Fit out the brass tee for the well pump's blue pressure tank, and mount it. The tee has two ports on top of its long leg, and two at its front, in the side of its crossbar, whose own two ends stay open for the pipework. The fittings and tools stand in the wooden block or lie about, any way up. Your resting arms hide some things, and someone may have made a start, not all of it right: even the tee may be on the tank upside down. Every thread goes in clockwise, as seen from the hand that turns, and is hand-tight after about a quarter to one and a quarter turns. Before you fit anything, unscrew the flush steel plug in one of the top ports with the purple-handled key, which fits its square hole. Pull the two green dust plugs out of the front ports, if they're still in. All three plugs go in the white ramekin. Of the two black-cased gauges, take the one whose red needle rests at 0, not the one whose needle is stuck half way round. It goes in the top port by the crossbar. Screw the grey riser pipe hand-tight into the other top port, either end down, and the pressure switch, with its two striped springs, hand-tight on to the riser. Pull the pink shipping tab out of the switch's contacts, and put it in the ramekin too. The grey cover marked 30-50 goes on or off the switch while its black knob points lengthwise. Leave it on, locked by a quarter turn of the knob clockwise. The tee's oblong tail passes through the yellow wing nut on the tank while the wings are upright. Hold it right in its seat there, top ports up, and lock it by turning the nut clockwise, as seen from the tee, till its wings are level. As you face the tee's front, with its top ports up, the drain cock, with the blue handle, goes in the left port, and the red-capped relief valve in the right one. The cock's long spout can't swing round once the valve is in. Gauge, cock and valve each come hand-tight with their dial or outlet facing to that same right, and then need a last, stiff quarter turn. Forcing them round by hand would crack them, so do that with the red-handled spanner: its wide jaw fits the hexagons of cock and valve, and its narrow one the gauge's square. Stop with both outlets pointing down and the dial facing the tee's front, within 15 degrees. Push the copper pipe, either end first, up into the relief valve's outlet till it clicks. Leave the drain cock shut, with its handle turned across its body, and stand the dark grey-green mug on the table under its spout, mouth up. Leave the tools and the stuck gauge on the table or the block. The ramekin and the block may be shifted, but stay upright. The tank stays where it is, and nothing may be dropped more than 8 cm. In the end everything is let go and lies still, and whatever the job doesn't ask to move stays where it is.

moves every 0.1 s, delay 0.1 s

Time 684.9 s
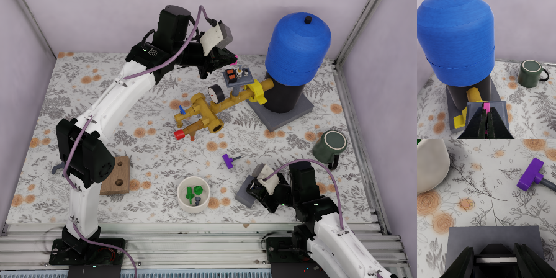C560 R538724339434562543554498584029 L521649399592532524523505403003

L501530504493499505498
L500500500500500500498
L500500500
L500498500
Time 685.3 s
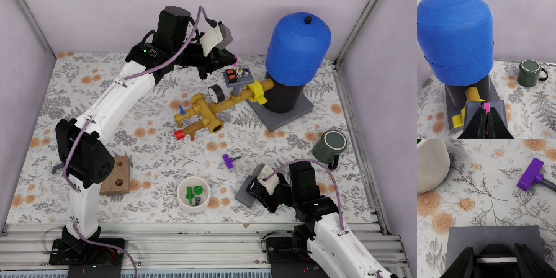C560 R538724339434562543554498584029 L521650399591533523523505403003

hold
R500502497498500500490 L494501499499499502498
R501505494496500499490 L487504497498497505498
R502500493495500499490 L483512488496495509498
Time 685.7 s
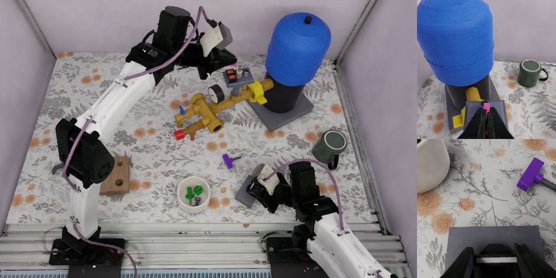C560 R538724339434562543554498584029 L521651399591533523523504403003

R502496492494500498490 L478518480495493513498
R503488494494501498490 L477524472495492516498
R503480497494502498490 L478525468496492517498
R503476500496503498490 L481527469497492517498
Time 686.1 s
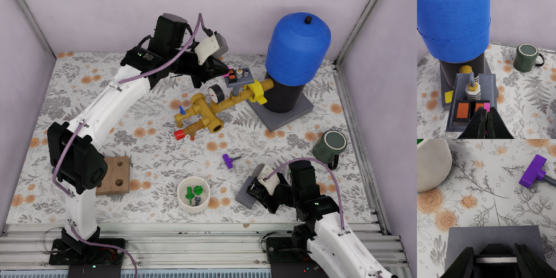C560 R539723337435564541554501584029 L515657394587544525527500404003

R501464509500503499490 L485532467496493518498
R500454516503504500490 L486535467495493519498
R498447521505504500490 L484536468495493519498
R498445523504505499490 L483537468494492519498
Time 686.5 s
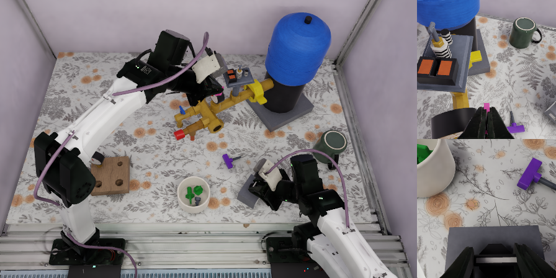C560 R539716338437566540556503583029 L512665383578557525532498405003

R499446523503506499490 L482536467494492519498
R500447523502507498490 L482535467494492519498
R501447523502508498490 L482535467494492519498
R501446523502508498490 L481535467494491519498
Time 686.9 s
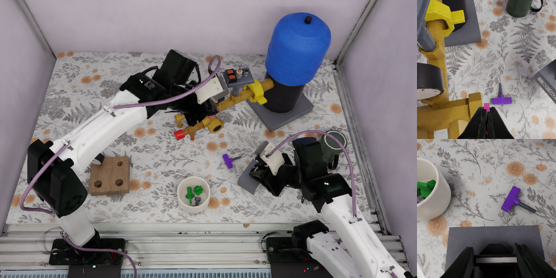C560 R538703344439567543559502581029 L509675372567570524535498406003

R501447523502508498490 L480535468494491518498
R501447524502508498490 L481535467494491518498
R501447524502509498490 L482534467494492518498
R501447523502509498490 L483533468494492517498
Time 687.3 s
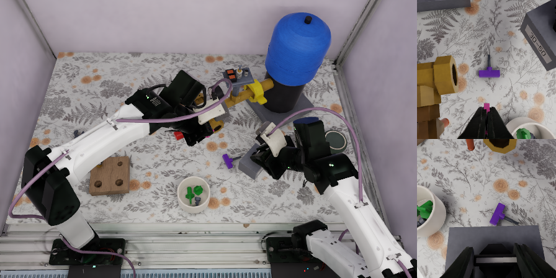C560 R538690351443568546564502577029 L506684361555581521540497408003

R501447524502509499490 L483533467494493517498
R501447524502509499490 L482534467494493517498
R501446524503510499490 L482533467495494518498
R500447525503510499490 L482532468495494518498
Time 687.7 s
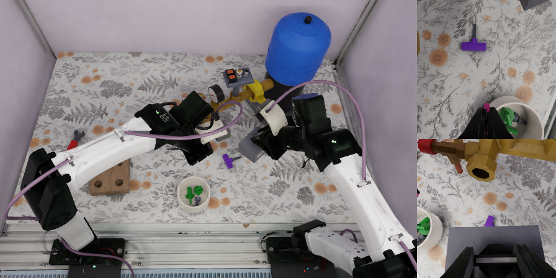C560 R537678359448571548569503572029 L505694351543589516543496410003

R499448525503510498490 L481532469495494518498
R500448526503511498490 L480532470495493518498
R502460518504508499490 L481525480497494515498
R503461518504509499490 L482523483498495514498
